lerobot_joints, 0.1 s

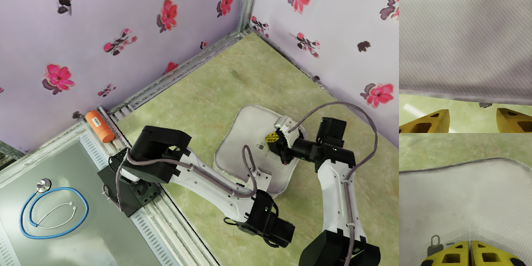R joints 33 142 121 -43 -52 -56, 391 111 101, -21 81 -55, 97 24 -3, 0. L joints -65 112 79 -58 -32 -92, 235 31 72, 46 27 -85, 48 -88 -2, 36. Camera 30 2 837, 25 32 -91, 78 -62 0
{"right_j1.pos": 33.3, "right_j2.pos": 141.8, "right_j3.pos": 120.9, "right_j4.pos": -42.5, "right_j5.pos": -52.0, "right_j6.pos": -56.1, "right_grip.pos": 0, "left_j1.pos": -64.9, "left_j2.pos": 112.3, "left_j3.pos": 78.6, "left_j4.pos": -57.9, "left_j5.pos": -32.1, "left_j6.pos": -91.9, "left_grip.pos": 39}

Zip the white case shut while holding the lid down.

{"right_j1.pos": 33.3, "right_j2.pos": 143.3, "right_j3.pos": 119.7, "right_j4.pos": -44.4, "right_j5.pos": -49.2, "right_j6.pos": -56.2, "right_grip.pos": 0, "left_j1.pos": -63.3, "left_j2.pos": 112.5, "left_j3.pos": 77.0, "left_j4.pos": -53.9, "left_j5.pos": -34.5, "left_j6.pos": -90.0, "left_grip.pos": 39}
